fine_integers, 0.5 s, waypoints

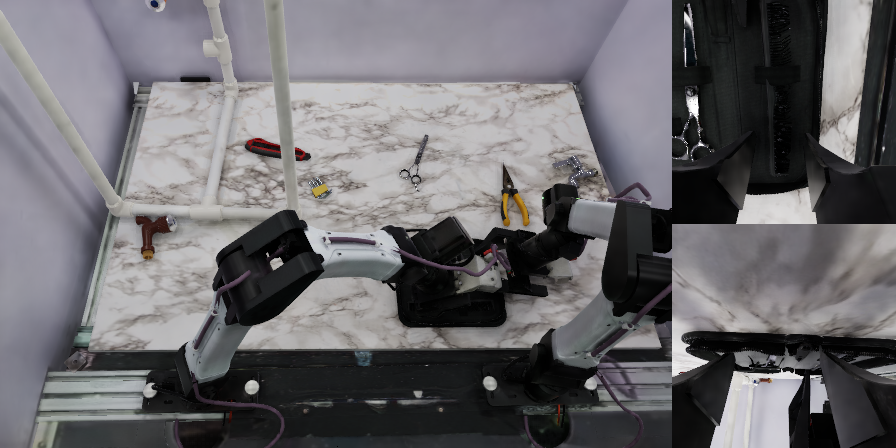R 230 -248 15, 2 39 -92, -100 -2 -3, 84. L 162 -134 30, -2 -56 -83, -100 0 2, 47. Camera -193 82 942, 50 -2 -86, -2 -100 1
23027,-24773,1464,-20176,19662,3697,8361,16174,-13412,3048,18771,-18688,5531,4684

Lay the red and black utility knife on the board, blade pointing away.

24032,-23882,4587,-19638,19103,3731,8360,16622,-10817,7287,18812,-18934,5444,4760
